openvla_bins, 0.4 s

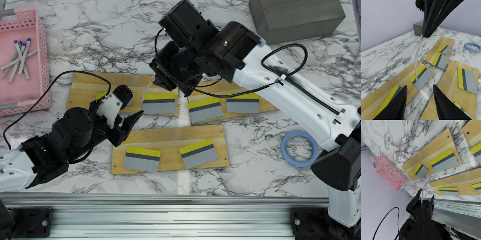R -51 -89 706, -57 17 80, 65 69 32, 0. L -116 -30 762, 63 -48 61, 70 69 -17, 49. Camera 849, 1 -30 -95

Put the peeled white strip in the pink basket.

128 128 128 128 128 128 0 130 128 127 129 129 128 134
